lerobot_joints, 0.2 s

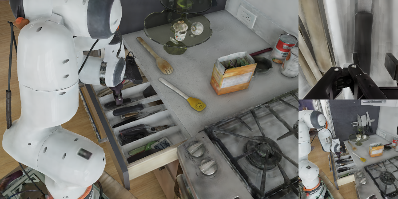R joints 17 18 11 -146 -5 167 -116, 404 231 -115, 3 5 -100, -54 -84 -6, 40. Camera -99 -367 762, 51 42 -75, 65 -76 1
{"j1.pos": 17.0, "j2.pos": 17.5, "j3.pos": 10.7, "j4.pos": -145.7, "j5.pos": -5.5, "j6.pos": 167.1, "j7.pos": -116.1, "grip.pos": 47}

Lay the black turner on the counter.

{"j1.pos": 16.8, "j2.pos": 21.9, "j3.pos": 10.6, "j4.pos": -144.7, "j5.pos": -6.1, "j6.pos": 171.7, "j7.pos": -117.0, "grip.pos": 47}
